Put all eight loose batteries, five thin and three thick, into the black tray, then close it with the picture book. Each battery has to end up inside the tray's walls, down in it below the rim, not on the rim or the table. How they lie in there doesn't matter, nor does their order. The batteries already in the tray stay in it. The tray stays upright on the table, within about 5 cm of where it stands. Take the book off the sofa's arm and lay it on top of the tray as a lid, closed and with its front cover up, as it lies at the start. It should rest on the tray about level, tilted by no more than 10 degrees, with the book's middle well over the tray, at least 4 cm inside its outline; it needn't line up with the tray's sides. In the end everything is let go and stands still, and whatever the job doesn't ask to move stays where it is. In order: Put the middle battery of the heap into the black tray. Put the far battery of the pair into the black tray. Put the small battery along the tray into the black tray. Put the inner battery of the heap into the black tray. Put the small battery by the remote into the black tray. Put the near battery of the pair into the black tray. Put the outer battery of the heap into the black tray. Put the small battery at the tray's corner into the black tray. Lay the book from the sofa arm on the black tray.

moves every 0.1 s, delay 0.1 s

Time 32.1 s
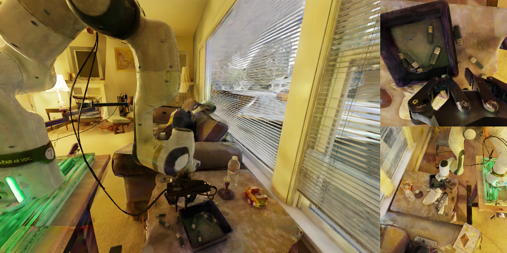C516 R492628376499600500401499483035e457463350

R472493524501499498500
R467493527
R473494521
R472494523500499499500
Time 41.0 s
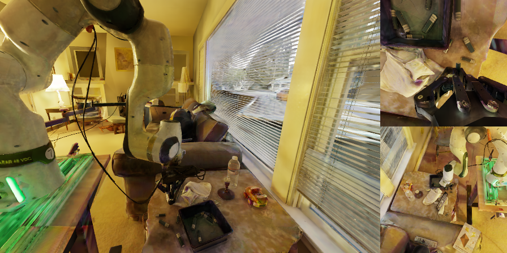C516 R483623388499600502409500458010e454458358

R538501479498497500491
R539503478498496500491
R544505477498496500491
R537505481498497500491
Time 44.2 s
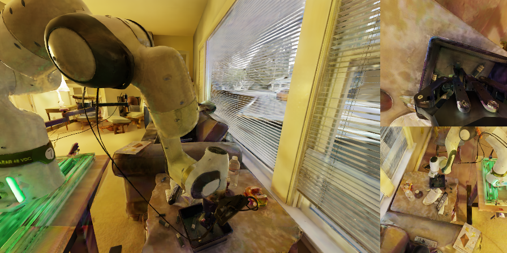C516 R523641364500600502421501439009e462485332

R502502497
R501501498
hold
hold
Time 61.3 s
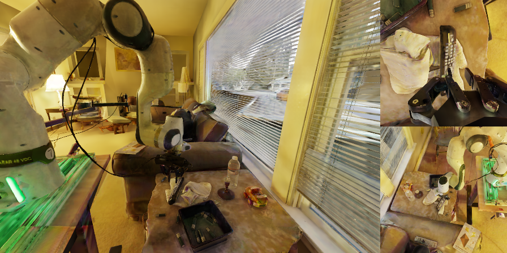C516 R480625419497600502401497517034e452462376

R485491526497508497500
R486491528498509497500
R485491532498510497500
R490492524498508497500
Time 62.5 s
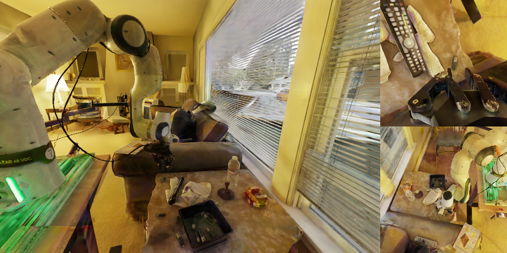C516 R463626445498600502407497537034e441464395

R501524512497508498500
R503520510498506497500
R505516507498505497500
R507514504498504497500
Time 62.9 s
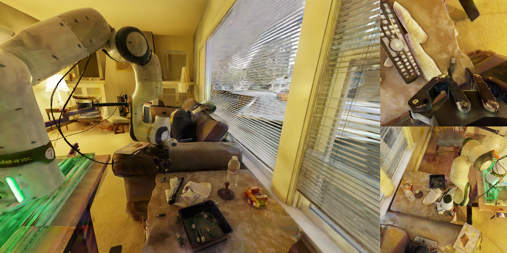C516 R461633448497600501409497542034e441470399

R507512503499504497500
R507512503499504497500
R506512503499504497500
R506510504499504497500
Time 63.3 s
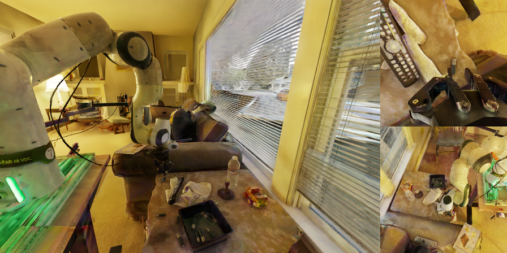C516 R461636448497600501410497543034e441473400

R506507504499503497500
R506504504499503497500
R506502503499502497500
R506501503499502497500
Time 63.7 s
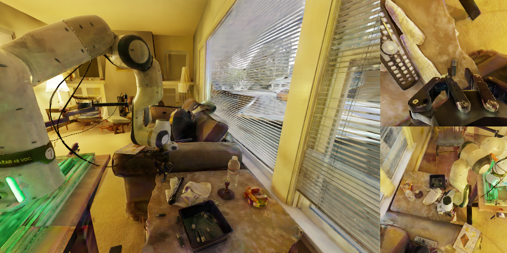C516 R461638448497600501410497544034e441474401

R505501503499502497500
R504501503499502497500
R502501502
hold
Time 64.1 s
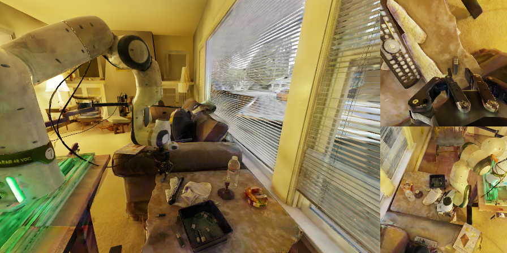C516 R463638449499600500411500545034e440475402

hold
hold
hold
hold
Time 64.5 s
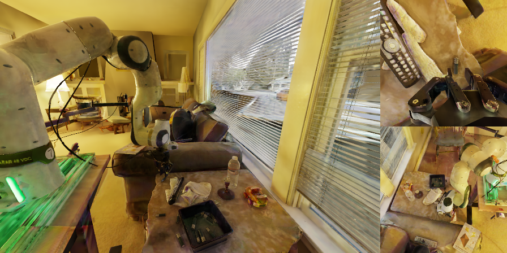C516 R463638449500600499411501546034e439475403

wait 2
R498506499501498501495
R498511498501496501495
R497514497501495501500
R499513498501495501500
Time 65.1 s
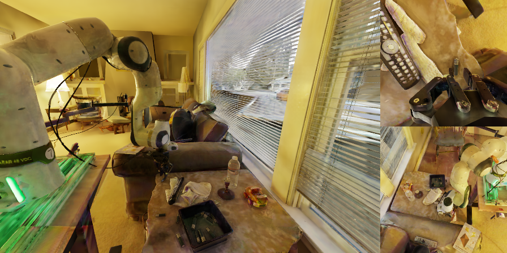C516 R462640449500600500411500546029e439476403

R501512499500495500500
R502510500500496500500
R503510500500496500500
R502510500500496500500
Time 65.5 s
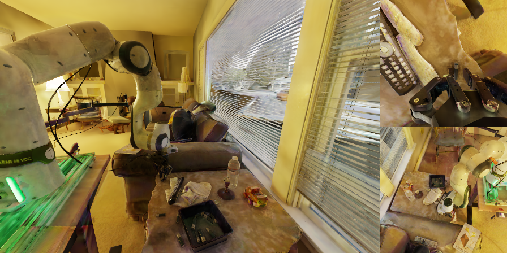C516 R462643448499600500411500545029e440479404

R502510500500496500500
R502507500500496500500
R503504500501496500500
R503502500501496499500
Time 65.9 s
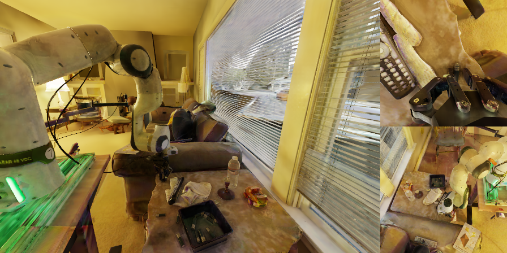C516 R462646448499600500410499545029e440481404

R502500500500496499500
R502500499500496500500
R501500499500496500500
hold
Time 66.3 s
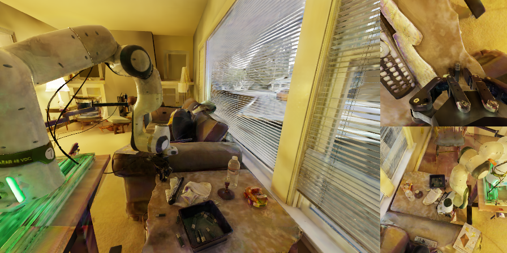C516 R462646448499600500410499543029e440482404

hold
hold
hold
hold
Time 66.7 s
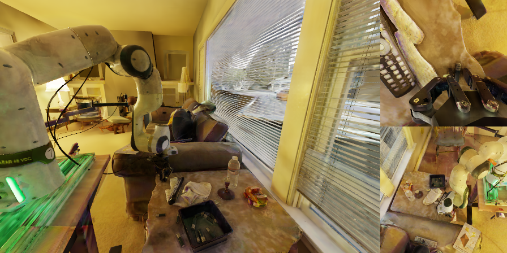C516 R462646448500600500409500541029e440482404

hold
hold
hold
hold
R499500501500501500471
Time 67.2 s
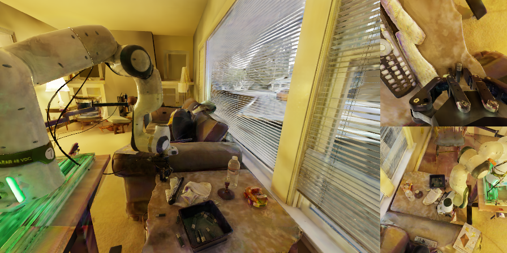C516 R462646448500600500409500541029e440482404

R499500501500501500471
R499500501500501500474
R498500501500501500484
R498500501500501500491
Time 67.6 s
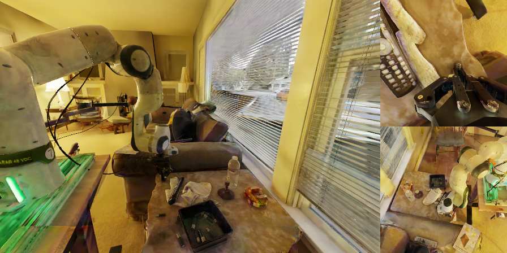C516 R463646448500600500409500541009e440482404

R498500501500501500491
R498500501500501500491
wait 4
R499487499
R500473499
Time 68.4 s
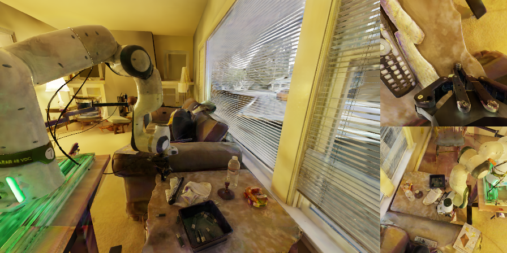C516 R462646448500600500409499542009e440481404

R506453491500504500491
R512435481499507500491
R519439467499509501491
R522450455498509501491
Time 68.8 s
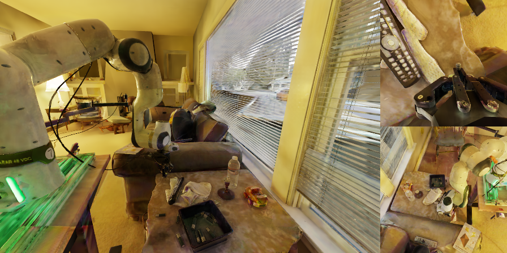C516 R465638449501600502411500545009e441476402

R522463448497508502491
R513476458497505502491
R513484460498503502491
R515488460498502502491
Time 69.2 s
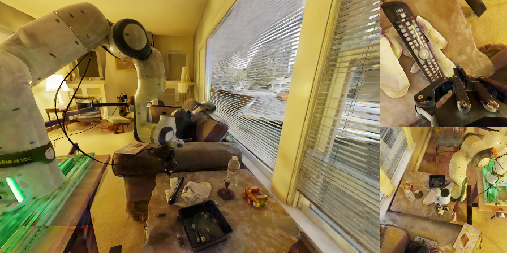C516 R473629438501600502416500554009e444467394

R521489457498503502491
R518489464
R520489463499501501491
R520488462499501501491
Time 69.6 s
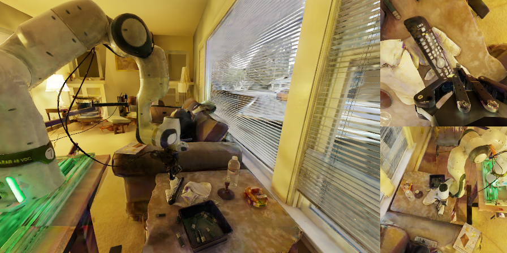C516 R479630428500600501418500558009e447466388

R523488458499502501491
R517488465
R519488464499501501491
R519489463499502501491
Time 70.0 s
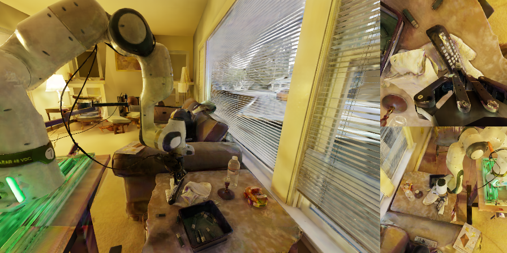C516 R486630418500600501421500561009e451466382

R523489459499502501491
R518489466
R520489465499501501491
R522490464499502501491
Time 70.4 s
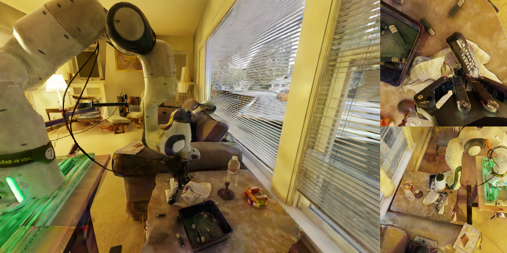C516 R492629409501600501424500565009e454466375

R525490462499502501491
R520490469
R522491468499502502491
R523492466499502502491
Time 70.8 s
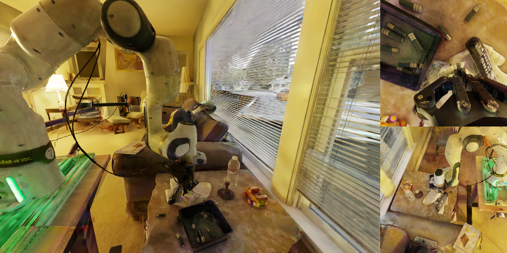C516 R499629399501600501427500568009e456466368

R527492462499503502491
R521493469
R522495468500502502491
R522496468500502502491
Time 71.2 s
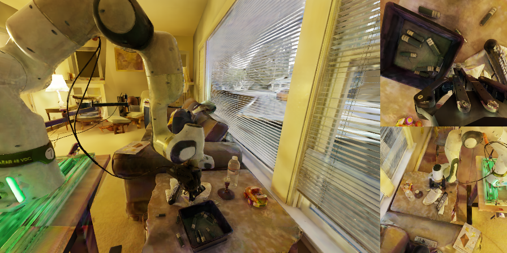C516 R506628389501600500430501571009e457466361

R526497464500502502491
R521498471
R522501470500502502491
R523503468500503502491
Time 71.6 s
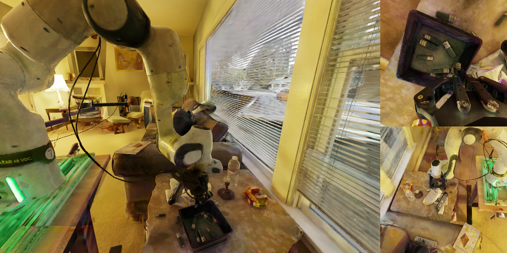C516 R513627380501600500433501574009e459466355

R527505465500503502491
R522504472
R519512475501502502491
R515519480501503502491
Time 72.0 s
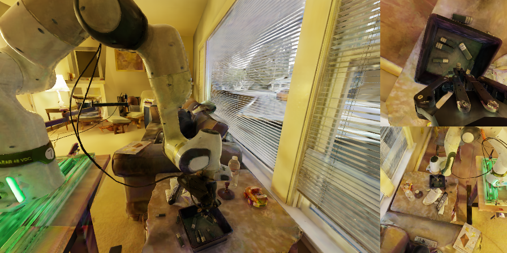C516 R519628370501600500436501577009e460469350

R514523483501503502491
R513523485
R512519486500501502491
R509516489
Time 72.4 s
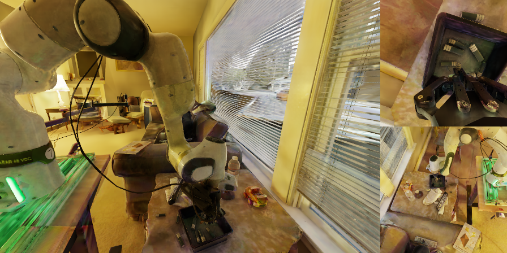C516 R523634366501600500440500580009e462475347

R507513492
R505512494500500502491
R503511494
R503510494
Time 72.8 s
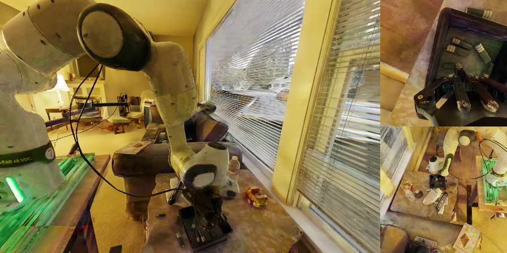C516 R524638365501600501442500581009e463479346

R503510493
R503508493
R503505493
R502502493
